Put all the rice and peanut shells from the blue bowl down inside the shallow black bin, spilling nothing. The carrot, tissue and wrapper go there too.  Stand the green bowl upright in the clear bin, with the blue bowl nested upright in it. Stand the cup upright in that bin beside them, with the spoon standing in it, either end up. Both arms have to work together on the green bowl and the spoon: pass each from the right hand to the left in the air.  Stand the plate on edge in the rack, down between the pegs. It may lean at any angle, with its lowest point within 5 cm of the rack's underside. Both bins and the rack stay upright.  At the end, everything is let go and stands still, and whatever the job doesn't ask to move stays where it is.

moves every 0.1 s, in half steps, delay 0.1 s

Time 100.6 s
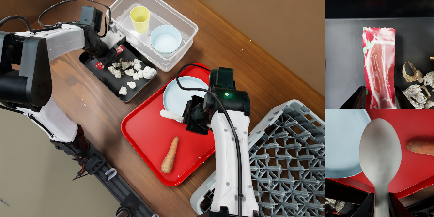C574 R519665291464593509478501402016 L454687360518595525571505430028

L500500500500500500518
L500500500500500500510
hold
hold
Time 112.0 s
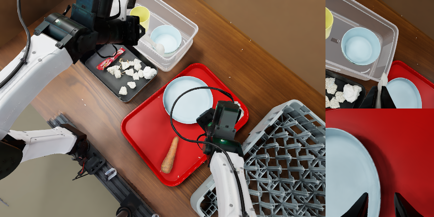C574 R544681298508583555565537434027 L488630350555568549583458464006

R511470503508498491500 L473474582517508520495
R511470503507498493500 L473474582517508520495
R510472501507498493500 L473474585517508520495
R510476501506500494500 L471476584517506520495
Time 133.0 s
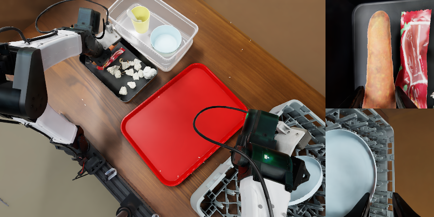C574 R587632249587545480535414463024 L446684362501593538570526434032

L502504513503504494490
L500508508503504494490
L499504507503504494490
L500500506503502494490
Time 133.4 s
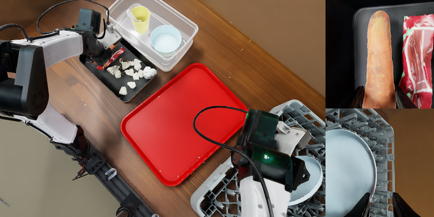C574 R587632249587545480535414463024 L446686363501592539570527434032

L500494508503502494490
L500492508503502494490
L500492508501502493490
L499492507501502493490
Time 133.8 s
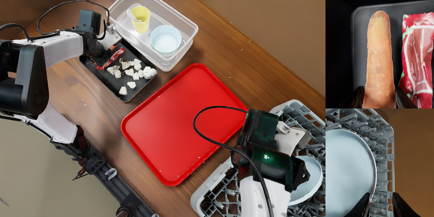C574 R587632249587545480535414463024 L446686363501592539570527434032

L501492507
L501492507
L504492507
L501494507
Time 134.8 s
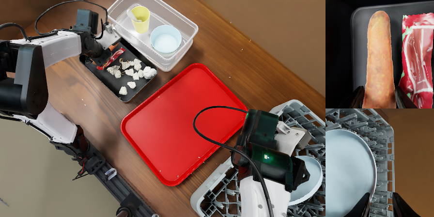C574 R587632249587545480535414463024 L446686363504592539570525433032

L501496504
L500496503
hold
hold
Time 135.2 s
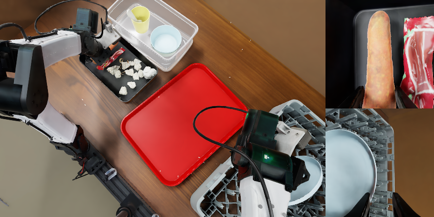C574 R587632249587545480535414463024 L446685363504592539570525433032

L500498500501500501514
L500498500501500501512
L500498500501500501510
hold
hold
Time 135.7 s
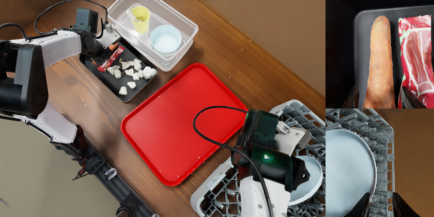C574 R587632249587545480535414463024 L446685363505592539570525433043

hold
L500482500
L501466499
L503442500
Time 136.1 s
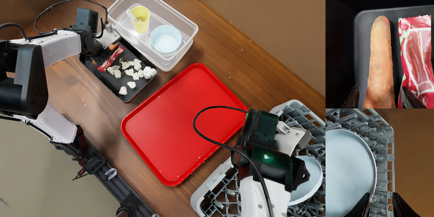C574 R587632249587545480535414463024 L446685363504592539570525433043

L501426504
L503420506
L503422503
L503440503
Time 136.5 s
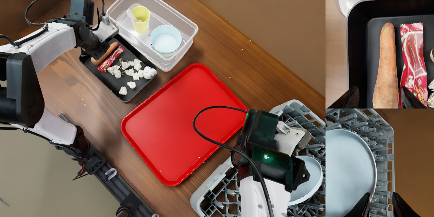C574 R587632249587545480535414463024 L446674363504592539570525433043

L501454501
L501476499
L501488496
L501494496
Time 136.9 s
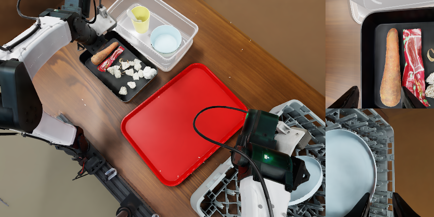C574 R587632249587545480535414463024 L446667364505592540570525433043

L501494496
L501494499
L500496500
hold
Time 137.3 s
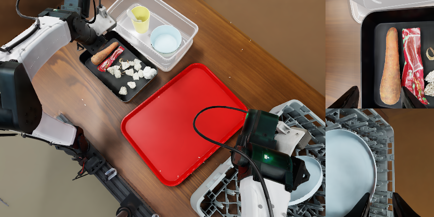C574 R587632249587545480535414463024 L446667363505592540570525433043

hold
hold
hold
hold
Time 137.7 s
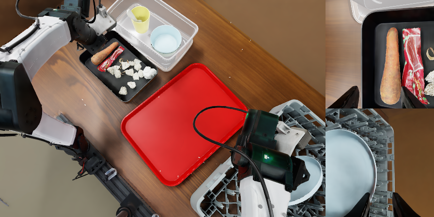C574 R587632249587545480535414463024 L446667363504592540570525433043

hold
hold
hold
hold
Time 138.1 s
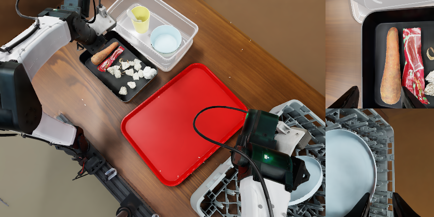C574 R587632249587545480535414463024 L446666363504592540570526433043

hold
hold
hold
hold
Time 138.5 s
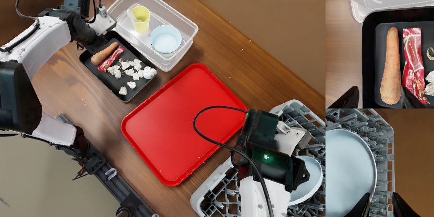C574 R587632249587545480535414463024 L446666363504592540570526433043

done
